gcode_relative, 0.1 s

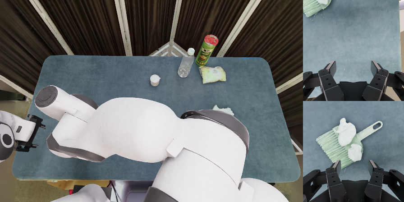R 327 301 100, 1 0 -100, -98 22 -1, 54. L 251 476 145, 0 0 -100, -99 12 0, 68. Camera 160 -1 851, 37 1 -93, 7 -100 1

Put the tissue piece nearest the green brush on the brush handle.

T1 G91 G1 X0.0 Y0.0 Z0.0 A0.0 B0.0 C0.0 S53.9
T2 G91 G1 X0.0 Y0.0 Z0.0 A0.0 B0.0 C0.0 S68.3
